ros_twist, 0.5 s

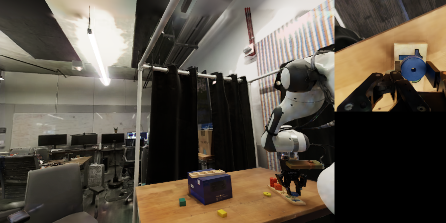R 379 -386 45, -1 0 -100, 51 86 0, 37. Camera -63 498 392, 91 -40 14, -39 -92 -4

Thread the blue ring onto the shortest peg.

twist: {linear: {x: 0.001, y: 0.000, z: -0.001}, angular: {x: 0.00, y: 0.00, z: 0.00}}
gripper: {position: 0.000}
